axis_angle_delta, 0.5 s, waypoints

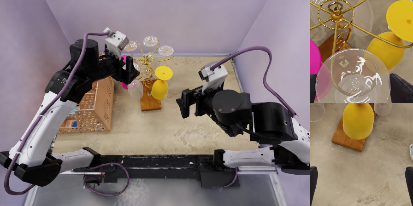R 165 -111 412, 85 41 -34, 43 -90 -1, 86. L 302 102 390, 69 -62 -37, -65 -76 6, 69. Camera -112 11 859, 48 -1 -88, 0 -100 0

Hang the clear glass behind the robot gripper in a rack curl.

right position: 0.0 0.0 0.0; gripper: 8.7
left position: 0.2 -2.6 -1.3; rotation: 0.67 -0.70 0.26 4.0; gripper: 5.4
